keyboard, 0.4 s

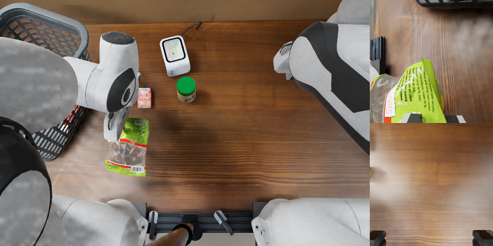R 283 563 310, -2 100 0, 100 2 -1, 78. L -198 738 253, -16 91 -38, 12 40 91, 19. Camera 902, -2 95 32, 100 2 0

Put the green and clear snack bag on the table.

L> d7 f42 s3 q1 x12
